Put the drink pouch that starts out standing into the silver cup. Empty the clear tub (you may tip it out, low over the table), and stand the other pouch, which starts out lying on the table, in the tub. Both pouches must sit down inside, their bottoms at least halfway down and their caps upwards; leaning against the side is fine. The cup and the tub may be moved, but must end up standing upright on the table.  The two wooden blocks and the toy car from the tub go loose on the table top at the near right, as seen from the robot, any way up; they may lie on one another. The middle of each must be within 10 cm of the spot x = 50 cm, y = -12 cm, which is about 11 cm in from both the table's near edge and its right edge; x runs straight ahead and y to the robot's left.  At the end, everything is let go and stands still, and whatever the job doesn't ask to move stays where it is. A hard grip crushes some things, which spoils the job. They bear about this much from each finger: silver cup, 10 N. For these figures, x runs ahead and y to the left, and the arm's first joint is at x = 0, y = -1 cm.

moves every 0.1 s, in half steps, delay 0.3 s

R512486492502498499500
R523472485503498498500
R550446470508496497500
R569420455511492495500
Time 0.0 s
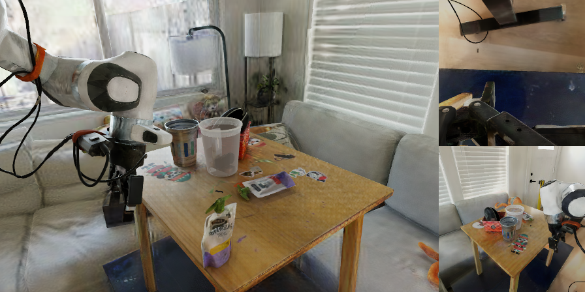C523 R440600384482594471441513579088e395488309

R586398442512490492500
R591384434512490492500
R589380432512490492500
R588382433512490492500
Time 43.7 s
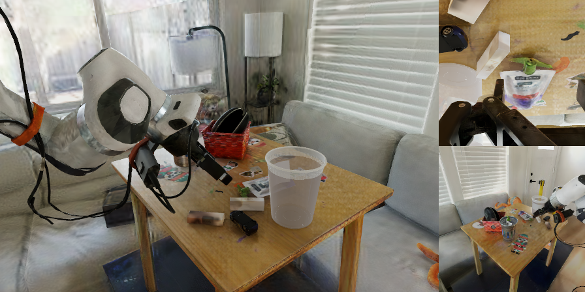C523 R499580396559577526460499592072e389488304

hold
R510506505494500506500
R521512510492500513500
R543526522488498525500
R556540535485494536500
R548540533486492530500
R545552535489492527500
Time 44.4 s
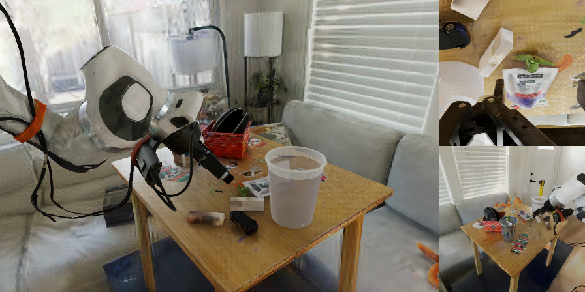C523 R501580396557579523462500592072e392488305

R535558532489492524500
R525554527491494523500
R517550522494494516500
R511546517496496512500
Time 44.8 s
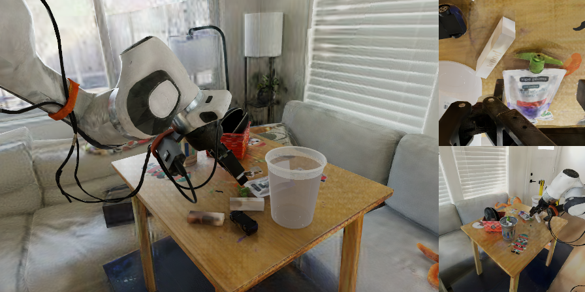C523 R508585399547586520460501592072e401488309

R503544512497496509500
R501538509498496508500
R501532509499496506500
R501528509501496504500
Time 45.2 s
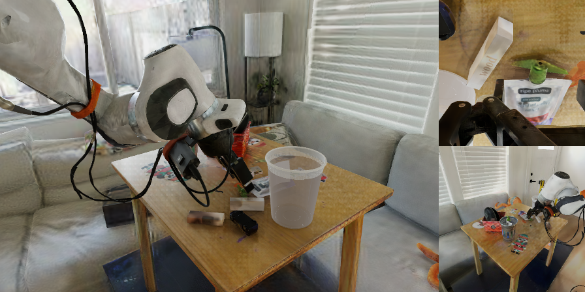C523 R511591401542589518460501592072e407489313

R502528511
R501530509
R503526508
R502522506
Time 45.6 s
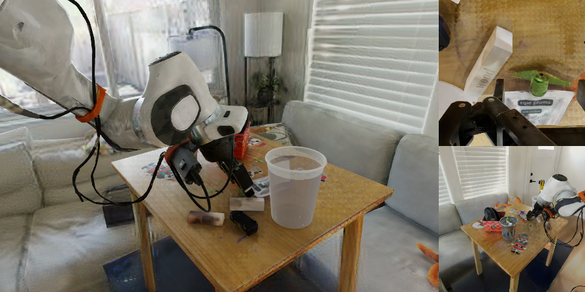C523 R511594401541589517459501591072e409489315

R501516504
R501512504
R501512504
R501512504499498503460
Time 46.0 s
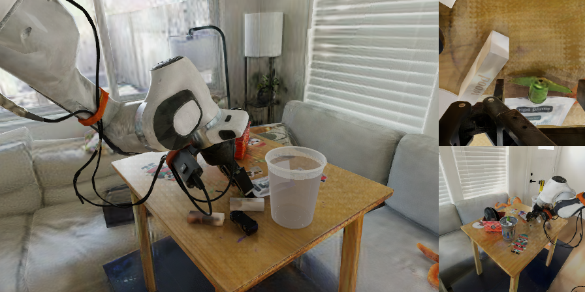C523 R511596402541590518459500591072e410490316

R501512504499498503460
R501508504501498502460
R501504504501498502460
R501502502501498502460
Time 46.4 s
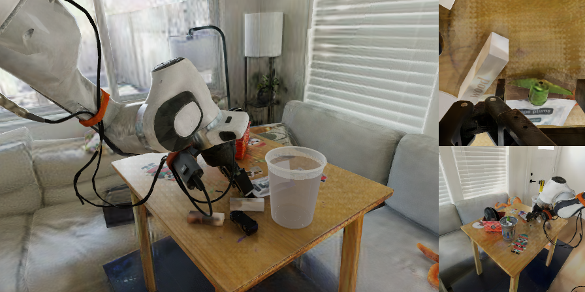C523 R511597402540590518459500591059e410490316

R498502501501500502460
R498502501501500502460
hold
hold
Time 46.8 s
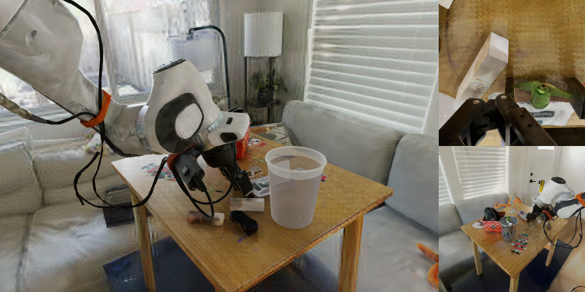C523 R511597402540590518458500591055e411490316

hold
hold
R498490501498498501490
R496476501
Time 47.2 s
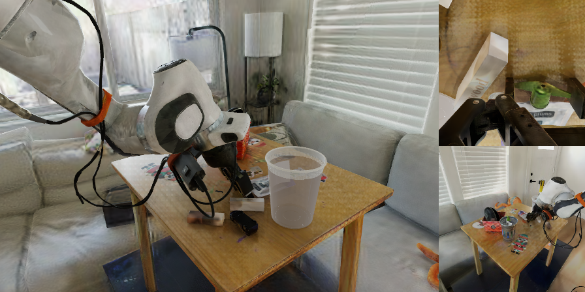C523 R511597402540590519458500591055e411490316

R488452503491492504490
R479428501483488506490
R471404500472480509490
R465388497467474512490
